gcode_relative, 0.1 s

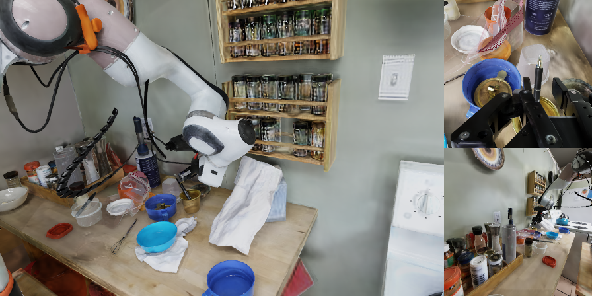R 569 -4 121, 12 79 -60, 99 -15 1, 32. Camera -64 -601 547, 77 53 -36, 54 -84 -8

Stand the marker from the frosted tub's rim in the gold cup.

G91 G1 X-10.2 Y9.2 Z9.9 A-2.9 B-3.7 C7.7 S32.0
